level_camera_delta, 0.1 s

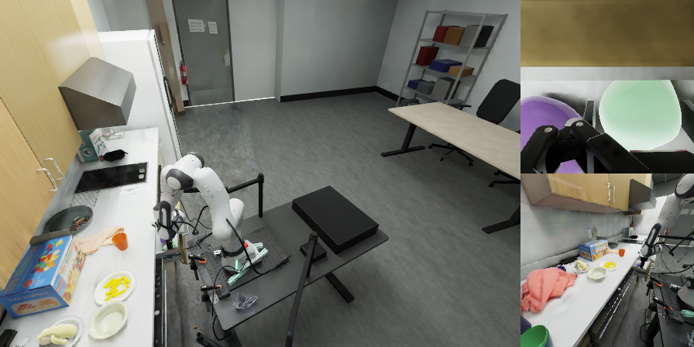R -564 1307 1060, -1 100 3, 30 3 -95, 75. Camera 1377, 0 58 82, 100 0 0

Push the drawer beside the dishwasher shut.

R502499499500500500501
